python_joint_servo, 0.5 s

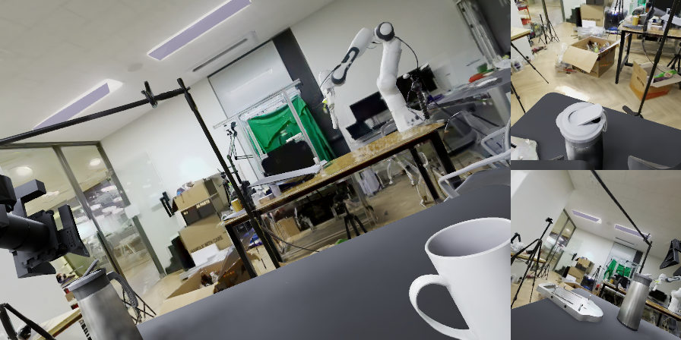R joints 28 131 137 -25 0 0, 570 307 285, 83 45 -33, 47 -88 0, 72. Camera 104 -339 283, 94 35 0, 31 -84 -45
arm.servo_j([0.493, 2.287, 2.384, -0.433, -0.001, 0.003])
arm.gripper.move(0.072)

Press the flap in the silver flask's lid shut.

arm.servo_j([0.494, 2.486, 2.633, -0.318, 0.000, 0.005])
arm.gripper.move(0.000)
